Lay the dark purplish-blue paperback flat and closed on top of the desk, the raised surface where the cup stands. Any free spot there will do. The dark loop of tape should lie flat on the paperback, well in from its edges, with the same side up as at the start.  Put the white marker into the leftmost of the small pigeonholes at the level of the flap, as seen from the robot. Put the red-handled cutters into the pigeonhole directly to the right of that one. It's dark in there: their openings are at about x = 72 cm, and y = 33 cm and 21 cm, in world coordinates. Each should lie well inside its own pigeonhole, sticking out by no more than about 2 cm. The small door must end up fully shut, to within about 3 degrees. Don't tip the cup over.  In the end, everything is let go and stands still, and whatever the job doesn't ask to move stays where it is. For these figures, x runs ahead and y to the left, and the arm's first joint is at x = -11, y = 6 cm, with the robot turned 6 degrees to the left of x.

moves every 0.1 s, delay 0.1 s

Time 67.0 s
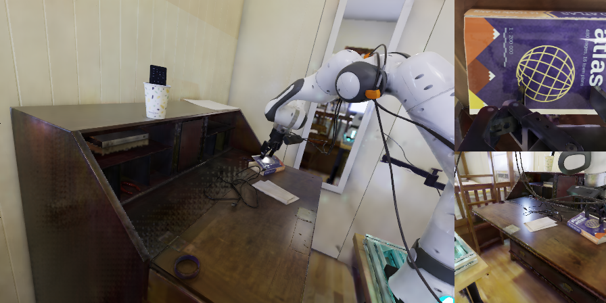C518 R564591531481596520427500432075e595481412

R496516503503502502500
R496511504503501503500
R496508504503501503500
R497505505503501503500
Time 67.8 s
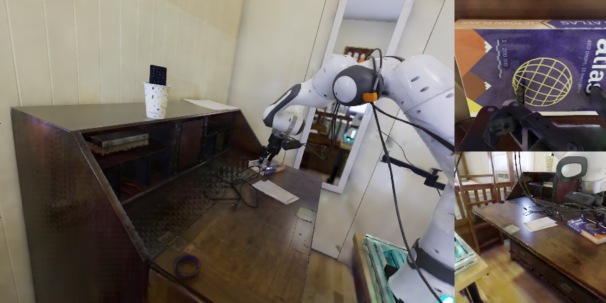C518 R563597530482596520426500433075e594483413

R488484515503500502500
R483485520502500502500
R481489522
R482495522
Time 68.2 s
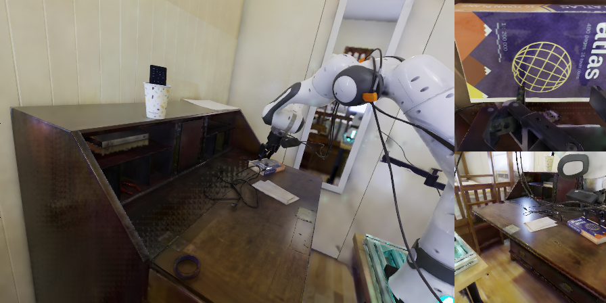C518 R561594533480595522426500433075e594483413

R488501518
R490504517
R491504516
R491502515
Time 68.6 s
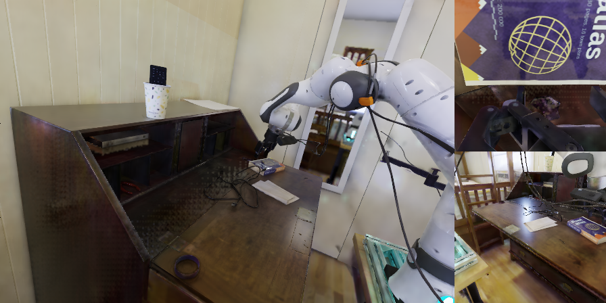C518 R557593536479595522426499433075e593486415

R492501515
R492501515
R493501514
R493501513
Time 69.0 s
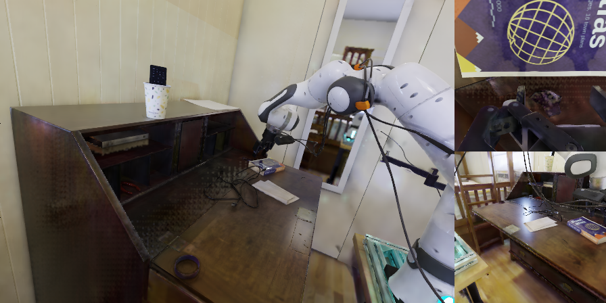C518 R554593539478595522426499433075e593489416

R496502511
R497501509
R499501507
R500501506
